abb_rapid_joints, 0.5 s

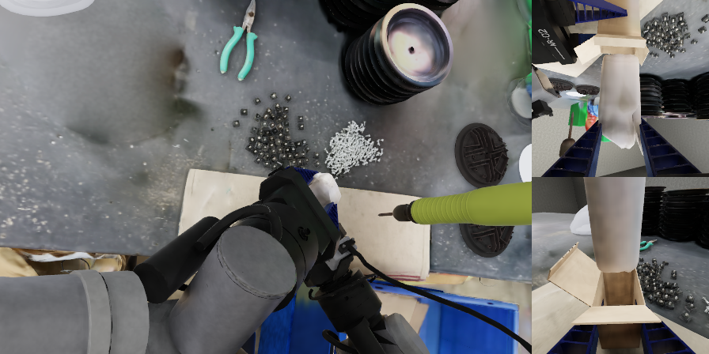R joints 6 -38 39 -139 19 27 -53, 350 -26 40, 81 57 -14, 58 -82 0, 42. L joints -127 78 -98 -141 -117 -33 20, 351 -22 185, 46 -59 -67, 76 65 -4, 44. Camera 268 233 698, 17 -31 -93, 7 -94 33
T_ROB_R: MoveAbsJ [5.6,-38.3,39.0,-139.1,18.7,26.6,-53.3], vmax, fine, tool0;
T_ROB_R: g_MoveTo 41.6;
T_ROB_L: MoveAbsJ [-126.9,77.6,-98.4,-140.9,-116.5,-33.3,19.9], vmax, fine, tool0;
T_ROB_L: g_MoveTo 44.4;

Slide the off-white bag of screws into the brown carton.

T_ROB_R: g_MoveTo 36.7;
T_ROB_L: MoveAbsJ [-115.8,75.4,-94.7,-142.3,-128.7,-36.2,14.5], vmax, fine, tool0;
T_ROB_L: g_MoveTo 0.0;
